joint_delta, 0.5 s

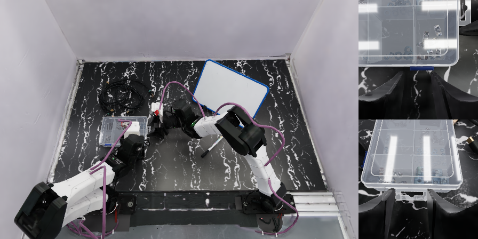R joints 45 129 72 37 -43 -13, 309 165 43, -1 97 -25, 100 1 -1, 42. L joints -35 56 16 -7 -28 -23, 225 222 30, 77 3 -64, 0 -100 -4, 38. Camera -182 29 957, 51 0 -86, 0 -100 -1

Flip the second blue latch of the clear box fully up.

R501501500497501498489 L504497502526510511501
